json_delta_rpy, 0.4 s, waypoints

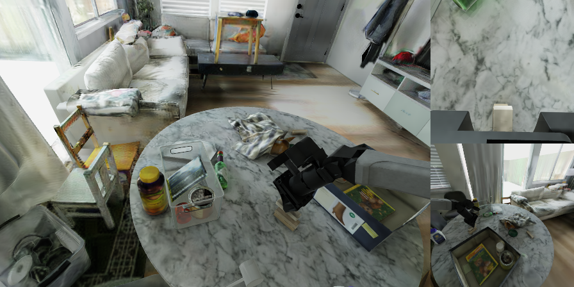R 431 18 63, 41 1 -91, 5 -100 1, 22. Camera 295 453 604, 59 -51 -63, -61 -79 6

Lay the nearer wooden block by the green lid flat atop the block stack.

{"arm": {"position": {"x": -8.1, "y": -0.3, "z": -15.1}, "rotation": {"roll": 0.0, "pitch": 1.5, "yaw": -0.3}, "grip": 0.21}}
